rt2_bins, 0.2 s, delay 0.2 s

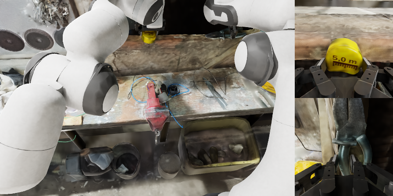R 764 -462 182, 6 -38 -92, 100 -4 9, 26. L 775 -43 192, 32 7 -95, -7 100 5, 69. Camera -6 0 799, 54 -3 -84, -5 -100 0

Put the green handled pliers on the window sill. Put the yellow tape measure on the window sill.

0 128 128 128 128 127 128 255 128 128 127 128 128 128 169
